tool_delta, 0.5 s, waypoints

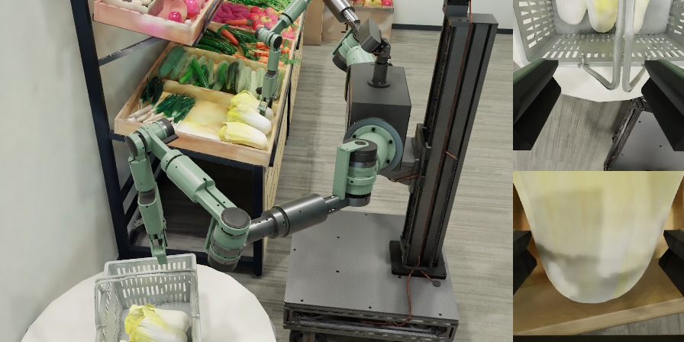R 39 1129 2094, -12 99 6, 36 -1 93, 74. L -244 985 1066, 10 100 1, -12 0 99, 52. Camera 1407, 0 56 83, 100 0 0

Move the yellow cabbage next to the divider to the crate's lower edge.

R502500464500500500501 L499498500500500500501
